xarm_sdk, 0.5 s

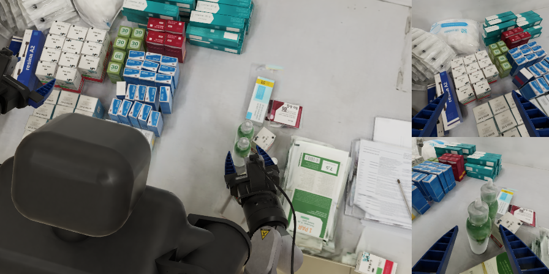R 295 -231 127, 80 40 -45, 44 -90 0, 67. L 339 309 229, 78 -24 -58, -30 -95 -1, 102. Camera -39 -217 1338, 28 7 -96, 25 -97 0
right.set_servo_cartesian([294.6, -231.3, 126.6, 179.5, -63.1, 26.8])
right.set_gripper_position(561)
left.set_servo_cartesian([339.4, 309.0, 228.9, -178.6, -54.4, -18.7])
left.set_gripper_position(850)

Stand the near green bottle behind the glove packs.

right.set_servo_cartesian([323.3, -214.8, 108.6, 179.7, -63.7, 27.3])
right.set_gripper_position(555)
